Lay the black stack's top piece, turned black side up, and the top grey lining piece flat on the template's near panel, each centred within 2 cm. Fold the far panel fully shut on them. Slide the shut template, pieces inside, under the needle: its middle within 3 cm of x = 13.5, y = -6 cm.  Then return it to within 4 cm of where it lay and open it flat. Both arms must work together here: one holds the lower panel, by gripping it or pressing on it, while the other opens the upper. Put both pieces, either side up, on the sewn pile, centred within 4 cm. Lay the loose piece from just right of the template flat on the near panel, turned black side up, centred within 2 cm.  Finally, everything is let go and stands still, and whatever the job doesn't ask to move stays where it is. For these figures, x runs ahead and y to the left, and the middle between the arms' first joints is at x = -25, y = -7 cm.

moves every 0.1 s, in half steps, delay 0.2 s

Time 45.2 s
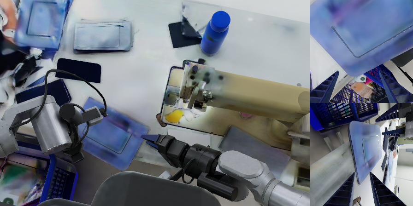C577 R493774283422553533460417539027e589694225 L442777285503600502548500412087e387689255

R496500499492532500500 L502500498
R493500497490532500500
R494500499490532500500 L502502498498498500500
R494500501492530500500
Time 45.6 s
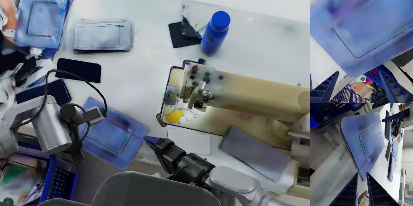C577 R494775283432557547470420552020e587698218 L443777285503600502548500412087e388689255

R494500499492530500500 L502500498
R496500501492532500500
R499498506491526506500 L503502497
R505498511490522512500 L506502499
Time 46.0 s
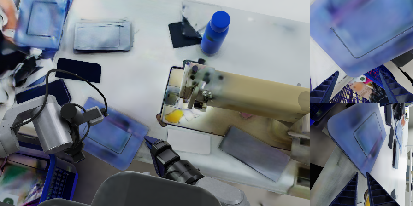C577 R494776284446561557482425563020e583703212 L443777285503600502548500412087e388690255

R510498518490520512500 L504502501
R507500515490520510500 L505500503
R513500520492522510500 L509500504500498502500
R515500519490524512500 L516502507500496502500
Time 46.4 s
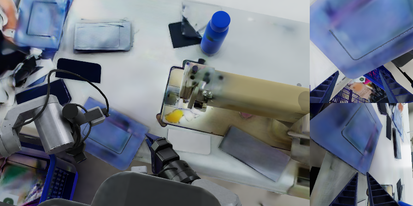C577 R495775286451562562499429570020e579706209 L444777284503600501548499412087e389691256

R521502520490524512500 L518502508
R519500520492524512500 L516500509500496500500
R519502520492524512500 L516500507500492500500
R518502518493524514500 L517500504500492500500
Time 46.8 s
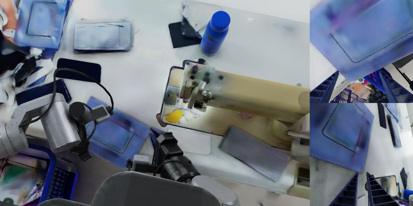C577 R499775290456562566517434573020e577707207 L447778285503600501550500413087e392693257

R520502518493524514500 L520500506502492500500
R518502518492524512500 L520500506502490500500
R527500531496528511500 L528500504500484500500
R534500540503532512500 L538500506500478500500
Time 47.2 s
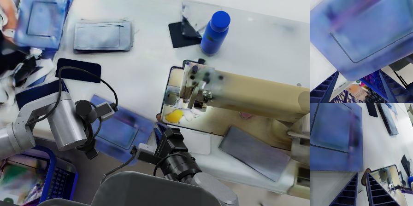C577 R503776294462561570536440572020e573709204 L451778286503600502555500417087e395695258

R537502547506526507500 L546500512500476500500
R535504547507520505500 L544500515500476500500
R531504528506510501500e481506490 L543498525502480500500
R523504501e499500486 L536498531500486500500
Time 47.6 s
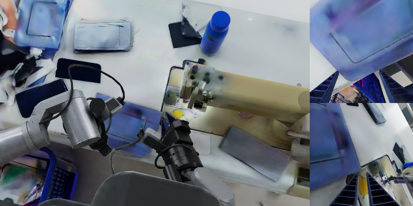C577 R509775303473557577553442562019e567712201 L459778287502600502568500427087e402699260

R517504494 L528498543500492500500e531492536
R513502495 L523498548e525486539
R510498498 L516500552
R510498498 L517502549
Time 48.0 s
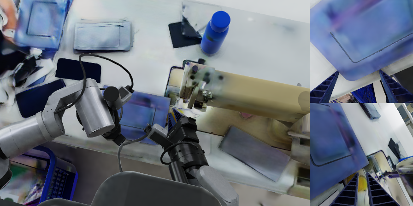C577 R514776305475556579555441559019e567712200 L466777294503600502574499433087e410701265

R518500496 L527500545
R527500492 L534498540
R537500490 L542498521
R543498490 L544500506
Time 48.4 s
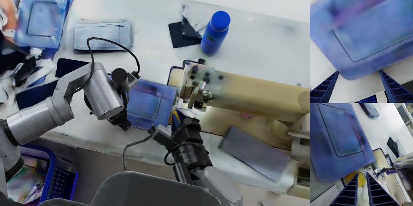C577 R517776304475556579555441559019e569711199 L471778304502600502574500433087e417699271

R545498490 L546500496
R541500491 L539500493
R523500495 L523500495
R520498496 L518500496e511492512
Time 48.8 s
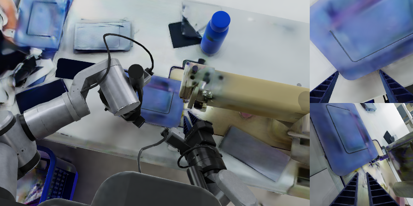C577 R526776302475556579555441559019e575708196 L480777305503600502574499433087e425699273

R521498493 L520500496e513492511
R523500493 L520500498
R514500497 L516502496
R512498497 L512500497
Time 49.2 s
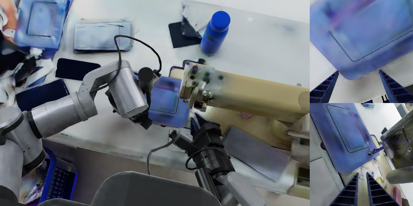C577 R531776301475556579555441559019e578706195 L485777303502600502574499433087e428699275

R512500497 L510500498
R512500497 L510500498
R511500495 L510500498
R513500495 L512500497
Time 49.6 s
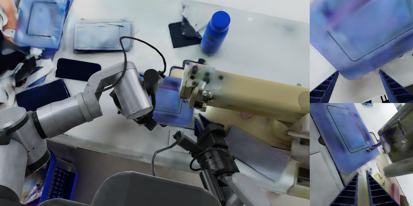C577 R533776301475556579555441559019e580705194 L487778303503600502574499433087e431699275

R510500498 L508500498e504492509
R504498499 Le500492510
hold
hold
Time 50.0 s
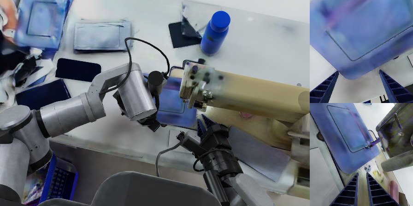C577 R535776300475556579555441559019e581704193 L490778302503600502574499433087e432698276

hold
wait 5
L494486499502498500482
L485474497502494500482
L493482516504482499490
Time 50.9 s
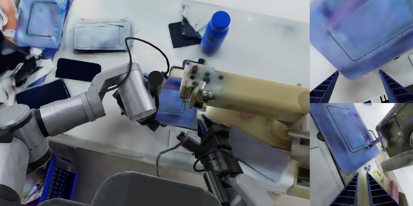C577 R535776300475556579555441559019e581704193 L489777302502600502574500433084e432698276

L504492536507470496500
L507496548509466496500
L507498550510464498500
L509500549508464498500
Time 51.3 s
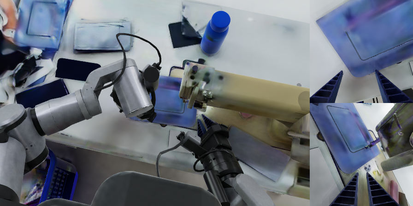C577 R535776300475556579555441559019e581704193 L488774307503600506584501446070e430697276

L511500549507466496500
L508500552510464498500
L507498550510464498500
L509498549510464498500
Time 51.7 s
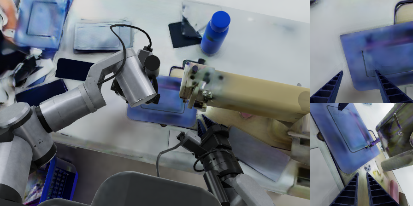C577 R535776300475556579555441559019e581704193 L489774317502599513596502471070e435697277

L507500550508464498500
L509500547507464496500
L507498550510464498500
L504508536506474499500
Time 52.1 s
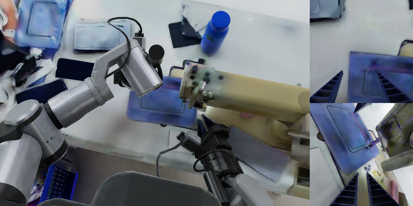C577 R535776300475556579555441559019e581704193 L491774328499598520600501499070e440696278

L504518526504484499500e521486510
L504520507502492500500e510492506
L506514492
R485502507 L492510492
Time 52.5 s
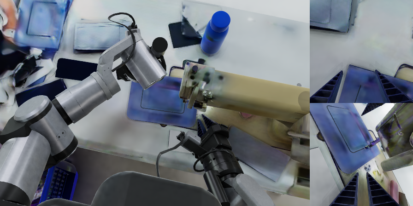C577 R535776300475556579555441559019e581704193 L492776335496597524599500516070e445693280

R469502517498502502500 L479504499
R454500516 L465500510500504500500
R453498511 L463500510500508500500
R448500504 L459500511500508500500
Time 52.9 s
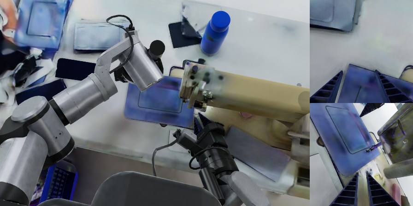C577 R531776302475556579556442559019e578706195 L489778334496597524599500516070e443694280

R446500504 L461500511500508500500
R440500489500486492500 L461500499500508500500
R441500476500474484500 L462500486500510500500
R457496473502468483500 L474502477500510500500
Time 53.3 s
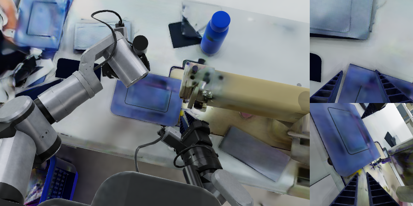C577 R521776302474557578554441560019e573709197 L480778337497597524599500510070e435694280

R472496474505466487500 L486502476500508500500
R478498474507464486500 L492502475500506500500
R475498473505464487500 L490500476500506500500
R478498474508464488500 L492500475500506500500
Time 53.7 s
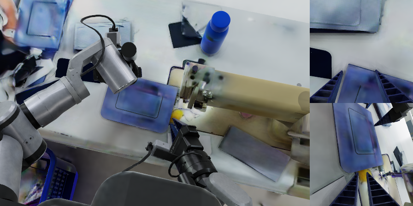C577 R513776296464558573532435569019e578707201 L475778333499597525600500505070e428696277

R480496474510462488500 L494500475500506500500
R483500471510464488500 L494502475500506500500
R481498471510464490500 L492502475500506500500
R481500469510466490500 L492500475498506500500
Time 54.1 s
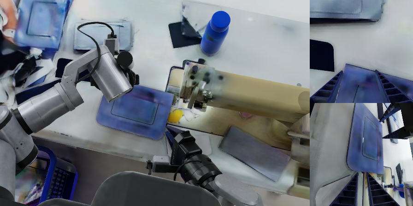C577 R509776290451559564507429570019e586702205 L474778328500597524600499501070e423697275

R488502472510470490500 L494500475500506502500
R487502470510470490500 L496500472
R488502472510470490500 L496502472500504500500
R488500474508472492500 L494502475500506500500
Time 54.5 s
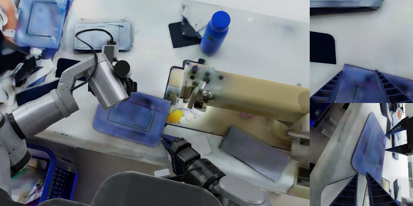C577 R505775284440558555486425564019e590697209 L473778323501597525600500497070e419698273

R488500474508476492500 L494502475
R490502476509478494500 L494500475
R486500472509478496500 L495500477498504500500
R489502468511476493500 L491500467
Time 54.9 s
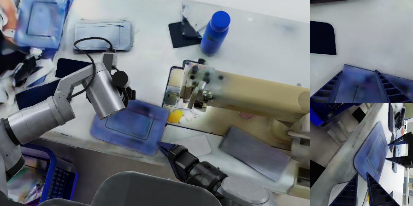C577 R503775278434559547470422555019e593694212 L472778318502597525600500495070e416699271

R487502462511476493500 L487502460
R493502477505486495500 L492502473
R491500479504490499500 L495500479
R491498479506490499500 L493500477
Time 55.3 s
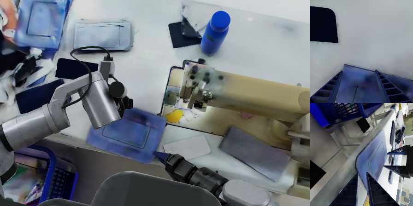C577 R500776272430558540459420544019e594693212 L470778312502597524600500493070e412700268

R493502477504492499500 L492502475
R495500489 L495500487
R503498497 L499500496
R511496504502500502500
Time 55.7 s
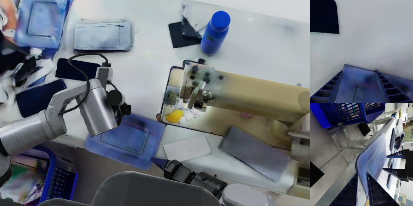C577 R499775268427558538456419539019e594693211 L469778308502597524600500493070e410700266

R511496502
R505502505
R500502510
R498502511
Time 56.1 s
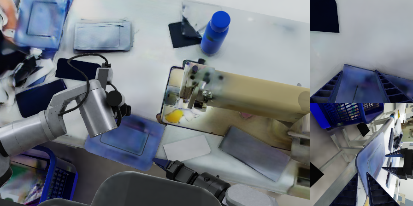C577 R500775268427557538457419539019e595693209 L468778308502597524600500493070e410700266

R493504506499500496500
R492504502497500495500
R490498500
R494500501
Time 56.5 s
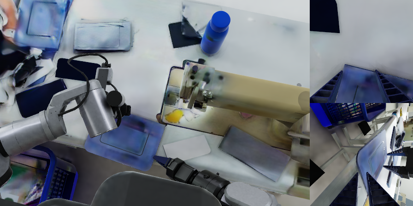C577 R500776269428559538455420540019e595693212 L468778308502597524600500493070e410700266

hold
hold
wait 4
R502500502506498509500
R505500503510498518500
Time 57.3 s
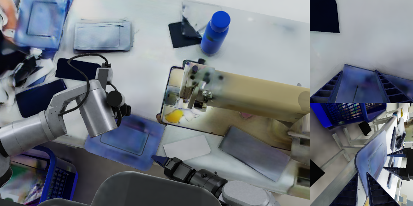C577 R499776269429559537455420540019e594693213 L468778308502597524600500493070e410700266

R509506504505502511500
R503506505
R497500505
R497500503
